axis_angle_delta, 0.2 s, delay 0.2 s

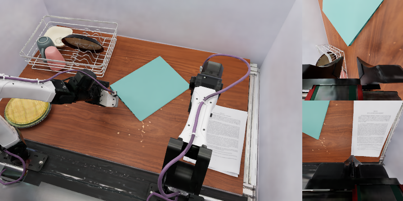R 264 -319 166, 35 2 -94, 0 -100 -2, 0. L 341 98 84, 66 -32 -68, -72 -3 -69, 47. Camera -241 -282 945, 56 15 -82, 26 -97 0

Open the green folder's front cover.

right position: 0.1 -0.4 0.8; rotation: -0.82 -0.56 -0.12 1.2
left position: 2.1 -1.9 -1.1; rotation: 0.42 -0.86 -0.30 14.9; gripper: 4.6
